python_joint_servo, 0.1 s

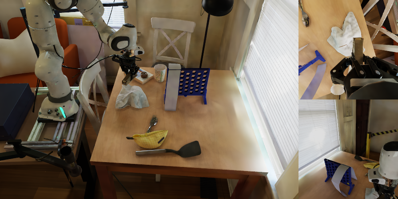R joints 4 5 26 -147 -5 148 -25, 370 227 147, -5 -2 -100, -87 50 3, 32. Camera 457 -1002 1009, 2 76 -65, 100 -4 0
arm.servo_j([0.075, 0.083, 0.458, -2.571, -0.082, 2.590, -0.434])
arm.gripper.move(0.032)

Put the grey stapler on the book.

arm.servo_j([0.145, 0.197, 0.458, -2.413, -0.172, 2.506, -0.241])
arm.gripper.move(0.012)
